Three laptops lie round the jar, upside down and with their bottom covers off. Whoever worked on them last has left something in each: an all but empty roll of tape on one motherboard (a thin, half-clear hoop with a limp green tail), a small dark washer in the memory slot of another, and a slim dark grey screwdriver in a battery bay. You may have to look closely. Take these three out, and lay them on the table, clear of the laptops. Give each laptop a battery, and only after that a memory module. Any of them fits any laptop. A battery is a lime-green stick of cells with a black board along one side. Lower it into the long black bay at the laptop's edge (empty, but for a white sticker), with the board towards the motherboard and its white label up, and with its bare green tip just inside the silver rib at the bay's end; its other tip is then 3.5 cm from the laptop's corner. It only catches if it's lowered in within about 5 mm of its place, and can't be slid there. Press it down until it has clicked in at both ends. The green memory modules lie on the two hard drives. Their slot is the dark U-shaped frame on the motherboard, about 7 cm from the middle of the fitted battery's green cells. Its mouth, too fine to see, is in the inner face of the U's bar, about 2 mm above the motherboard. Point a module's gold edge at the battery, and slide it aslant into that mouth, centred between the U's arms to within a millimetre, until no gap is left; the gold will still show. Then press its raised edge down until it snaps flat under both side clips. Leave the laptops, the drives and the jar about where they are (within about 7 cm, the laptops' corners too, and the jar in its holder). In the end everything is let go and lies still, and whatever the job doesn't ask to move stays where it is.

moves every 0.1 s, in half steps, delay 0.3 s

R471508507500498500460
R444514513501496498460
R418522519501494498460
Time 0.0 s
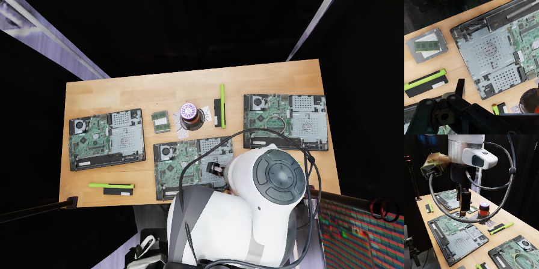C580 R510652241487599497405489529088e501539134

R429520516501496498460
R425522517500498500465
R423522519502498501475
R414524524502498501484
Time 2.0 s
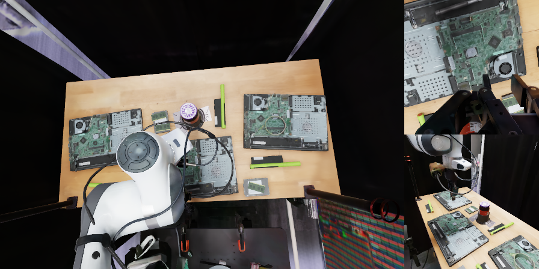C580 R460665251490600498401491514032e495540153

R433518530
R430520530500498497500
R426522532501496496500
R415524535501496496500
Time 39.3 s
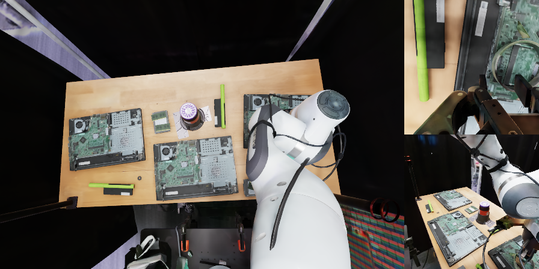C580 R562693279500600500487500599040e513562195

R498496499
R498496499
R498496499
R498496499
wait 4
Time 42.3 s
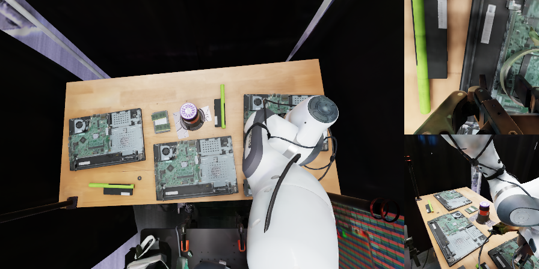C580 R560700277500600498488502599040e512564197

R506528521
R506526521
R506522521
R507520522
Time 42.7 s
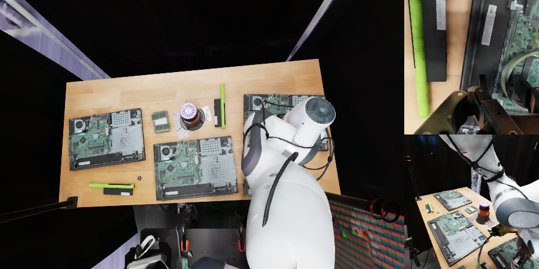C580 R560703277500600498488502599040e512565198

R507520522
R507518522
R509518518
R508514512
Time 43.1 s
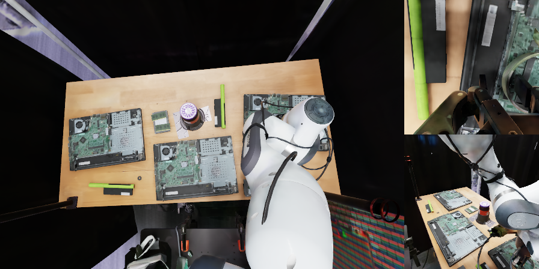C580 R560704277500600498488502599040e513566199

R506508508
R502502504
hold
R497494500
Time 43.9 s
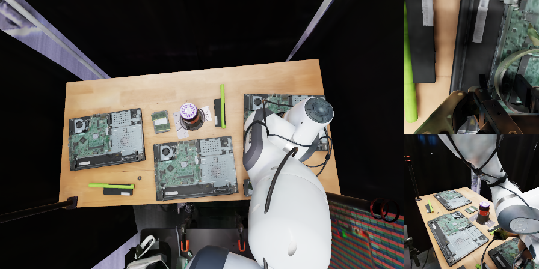C580 R561707280500600500487500599040e514568201

R497496495
R497496495
R497496495
R497496495
R497496495
R497496495
R497496495
R498498496
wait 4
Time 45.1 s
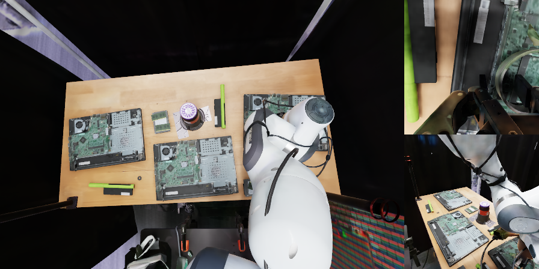C580 R561706280500600500487500599040e514568200

hold
R500500500500498500460
R500500500500498500460
R500500500500498500463
R500500500500498500472
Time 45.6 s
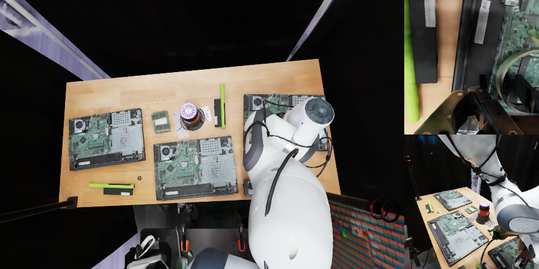C580 R561706280500600500487500599039e514568200

R500500500500500500481
R500500500500500500491
hold
hold
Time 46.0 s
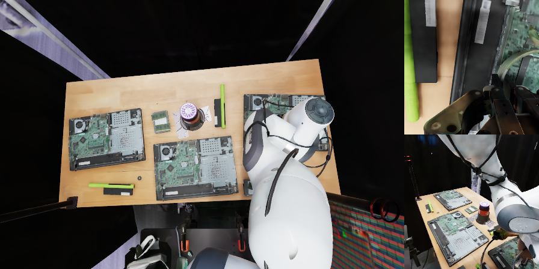C580 R561706280500600500487500599007e514568200

R496460505
R492420506500498500496
R471404522500490500496
R453404536498484499496
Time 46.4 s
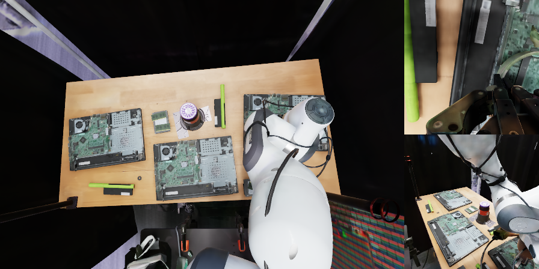C580 R561706280500600500487500599004e514567200

R439432548498478496496
R433464554497476495496
R434488559497476495496
R437500562497476495496
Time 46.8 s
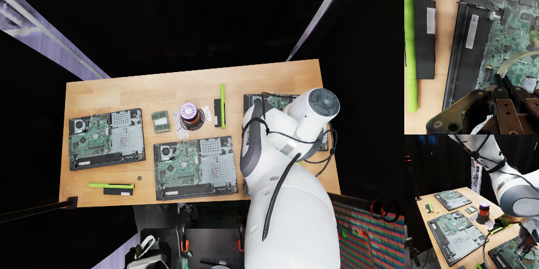C580 R555694284498600502482498598004e511563196

R441502566497474495496
R443506570498474493496
R443508573498474493496
R442510574498474493496
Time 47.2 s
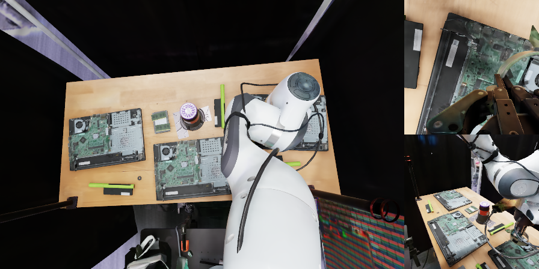C580 R542689291497600502470497595004e507562195

R442510574498474493496
R442512574498472493496
R441514576498472493496
R441514576498472493496
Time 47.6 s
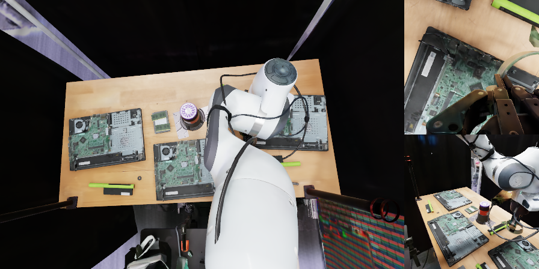C580 R530688299497600502458497591004e505564198

R441516576498474493496
R438516576498474493496
R438518576498474493496
R438520576498474493496
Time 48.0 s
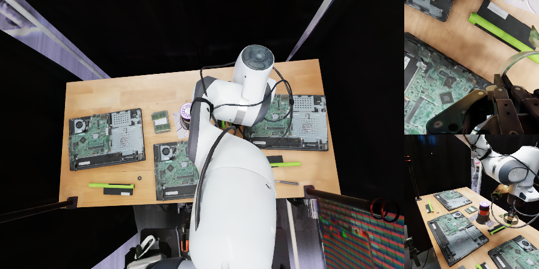C580 R518687307497600502446497584004e502568202

R437520577498474493496
R437520577498474493496
R433526572499474492496
R430534567499474492496
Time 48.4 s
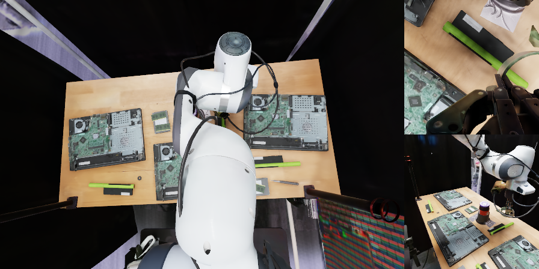C580 R506687315496600501436497577004e499573206

R431538562501474493496
R440560552501478493496
R454576545501482493496
R476572535501488493496
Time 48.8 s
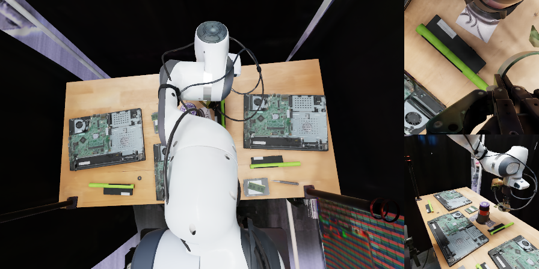C580 R494688322497600500427497568004e495580210

R494572529501494493496
R506566526501496493496
R512562526502498494496
R513558524502498494496
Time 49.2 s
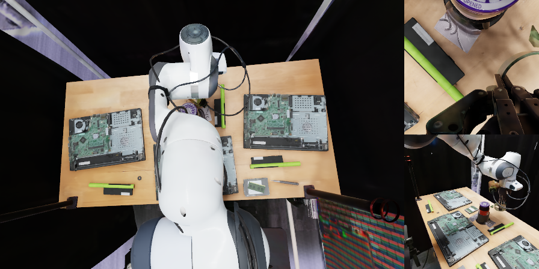C580 R485694325497600500421498562004e492587213

R513548524504500495496
R513544524505500494496
R513542524507500495496
R512538523504500495496
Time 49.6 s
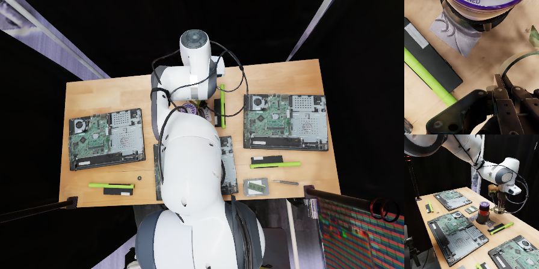C580 R484701326497600498421499561004e492592215

R512538523504500495496
R512538523504500495496
R512536520504500495496
R512534520504500495496
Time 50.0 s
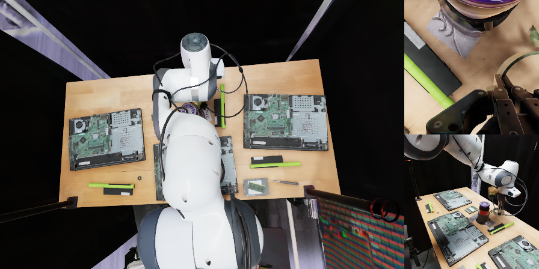C580 R484705326498600498421499561004e492594216

R512534520505500497496
R513530522505500497496
R512528520505500497496
R512526520505500497496
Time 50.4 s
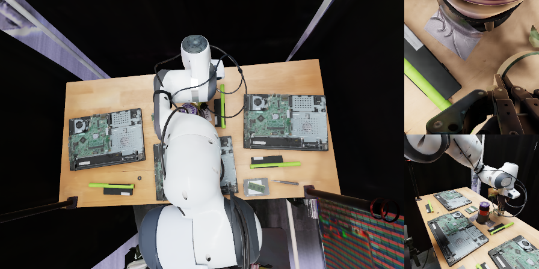C580 R484707326498600498421500561004e492596217

R512522520505500497496
R510522519
R510522519
R510520516
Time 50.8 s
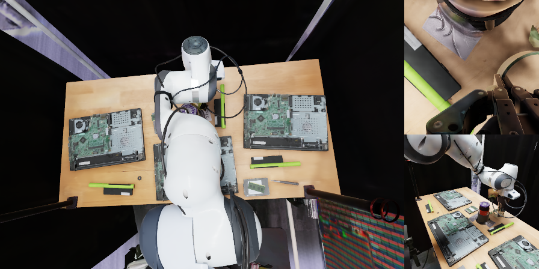C580 R485708326498600498421499561004e492597217

R505514512
R502508510
R499500504
R499496502
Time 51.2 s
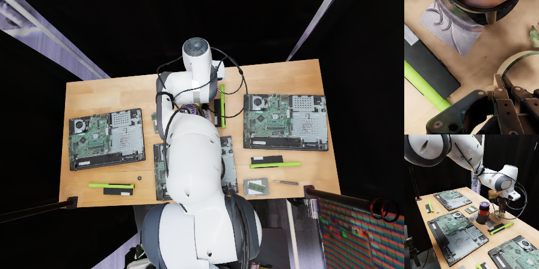C580 R486710328499600500420499560004e492598217

R498496499
R498496496
R500498494
R500498494
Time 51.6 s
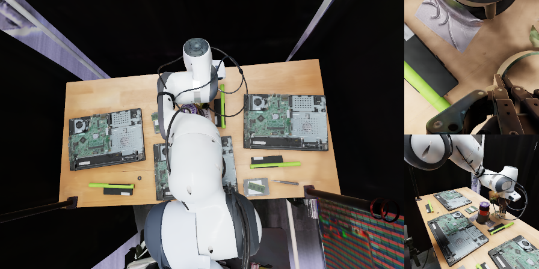C580 R486711329499600501420499560004e492600218

R500498494
R500498494
R500498494
R500498494
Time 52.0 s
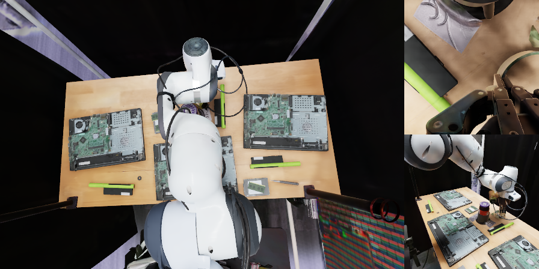C580 R486711329499600501420499561004e492600218

R500498494
R500498494
R500498494
R500498494
R500498494
R500498494
R501498496
R500498497
R500496497
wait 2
R501498498498500499518
R502500501498500499518
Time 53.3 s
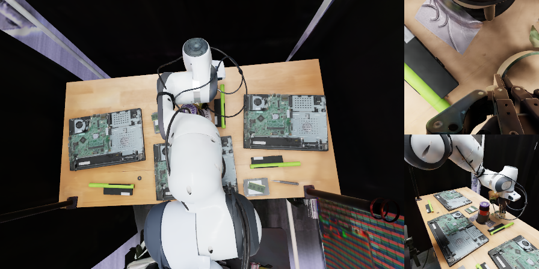C580 R486711329499600501421499561004e492600218

R502502501500500500517
R502502504500500500509
R502502504
R502502504
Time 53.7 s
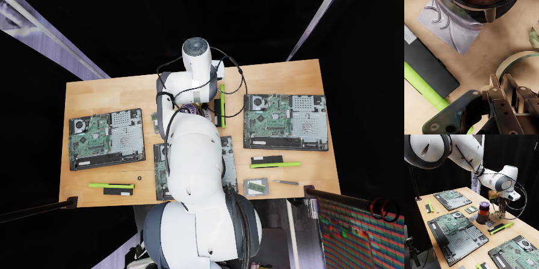C580 R486710328499600500420500561018e492599218

R502502504
R502502504
R502502504
R502502504
R502502504
R499502504
R499502504
R499504504
R500504503
R499506502
R499504502
hold
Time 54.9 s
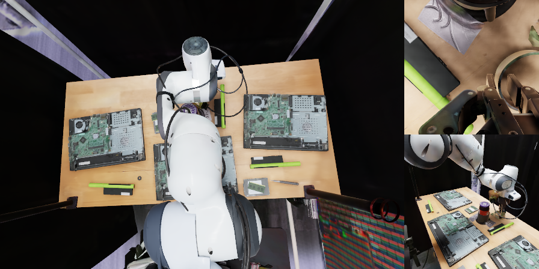C580 R486710328500600500421500561023e492600218

hold
hold
hold
hold
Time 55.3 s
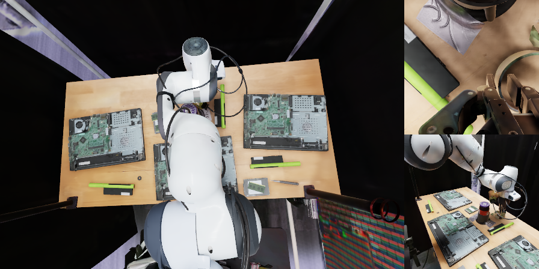C580 R486711329500600500420500561023e492600218

R501460498500498500500
R503420497501496498500
R513408488500486497540
R523406473500476494540
R535432456496462492540
R542458441495452488535
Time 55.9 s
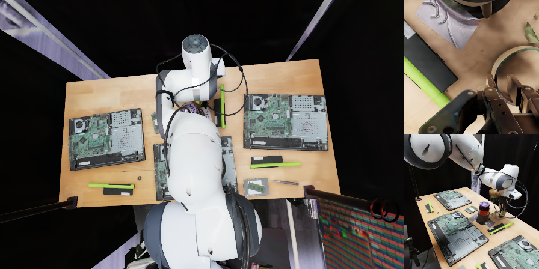C580 R486707330500600501420499560024e492599218

R547478432492446488526
R548484431493444489518
R549484434495442490509
R549482436496442489500
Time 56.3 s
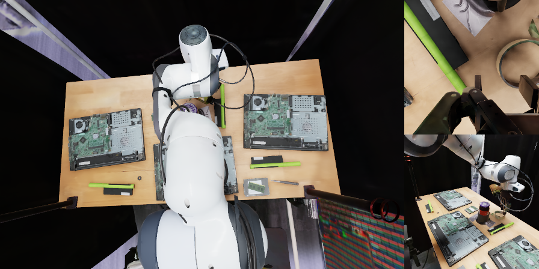C580 R490697328504600501412503548056e493591215

R544482435495444490500
R538480440496448492500
R527482447497456495500
R516492456497466497500
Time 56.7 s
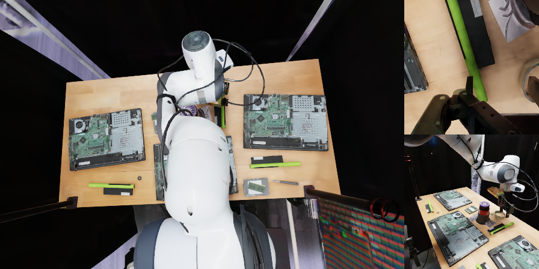C580 R498697322511599499403511524069e494585212

R509502465498476499500
R503508471500482500500
R501512477502484501500
R501512480502486501500
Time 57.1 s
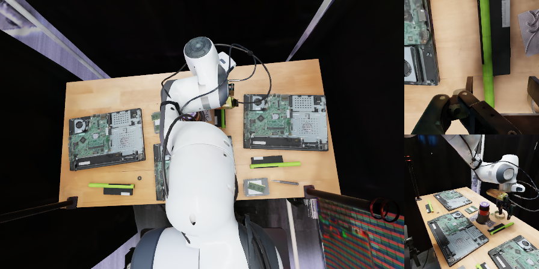C580 R503696318515599499401515506069e495580210

R503512481502486501500
R501510483502486501500
R502506486502488501500
R499502489502490501500
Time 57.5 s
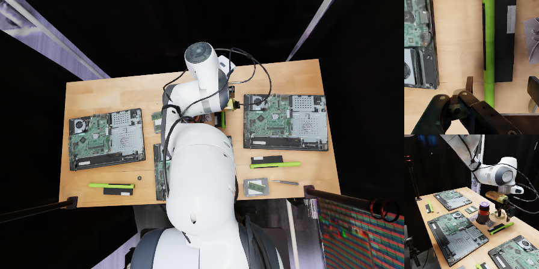C580 R503698316515599499401515503069e495580210

R498498490502490501500
R498498490502490501500
R498498490502490501500
R498498490502492501500
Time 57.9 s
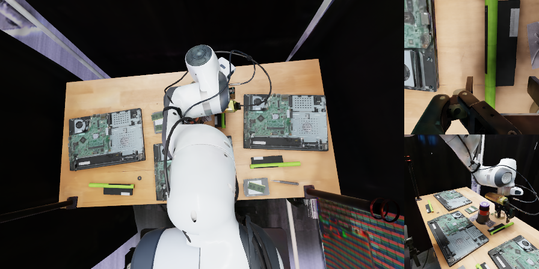C580 R504700315516599499401516501069e495580210

R498496490500494503500
R498494490
R498490493
R500492494
R500494497
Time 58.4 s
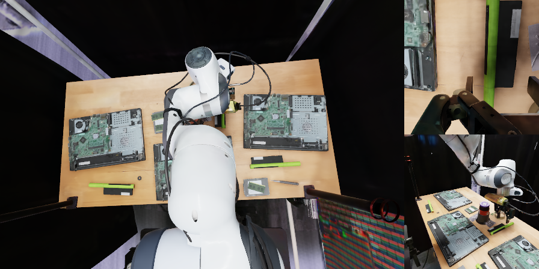C580 R504700315516599500401516498069e496579210

hold
hold
R500504503
R500504503
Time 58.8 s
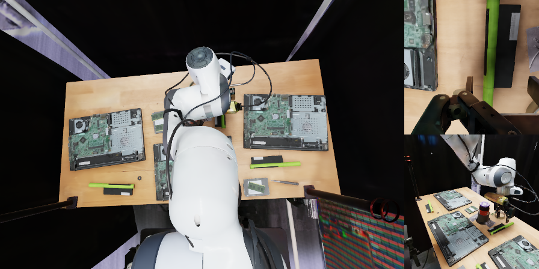C580 R504699314515599500401515497069e496578209

R500504503
R500504503
R500504503
R500504503
R500504503
R500504503
R500504503
R500504503
R500502503
R499502504
R499500504
R499500504
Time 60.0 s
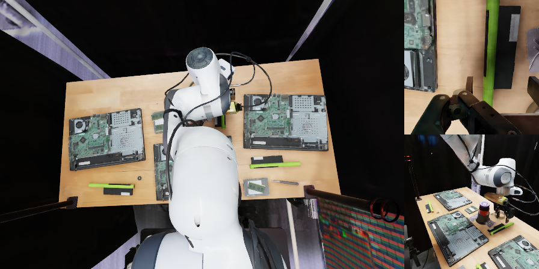C580 R504699314515599500401515497069e496578209

R499498504
R499516504
R499534504
R500546503
R500550503
R500536503
R502530504
R502524504
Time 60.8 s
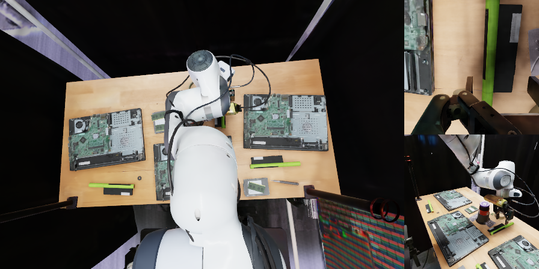C580 R504702314515599500401515497069e496579210

R502518504
R502518504
R503518503
R503516503
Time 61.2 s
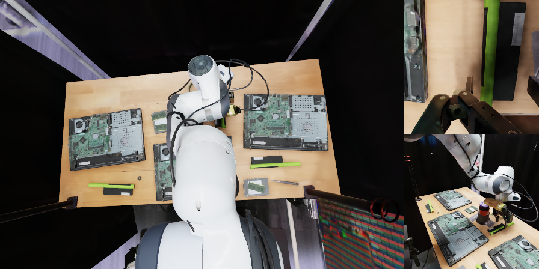C580 R503709314515599500401515496069e496583212

R502516501
R502514501
R502510501
R502508501
